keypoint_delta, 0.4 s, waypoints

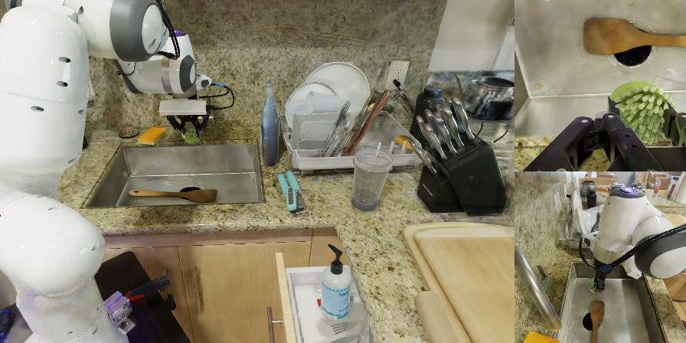R -223 516 1020, 1 98 18, -100 0 0, 41. Camera 612, 0 54 84, 100 0 0

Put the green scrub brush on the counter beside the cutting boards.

R499494493457501498538500497
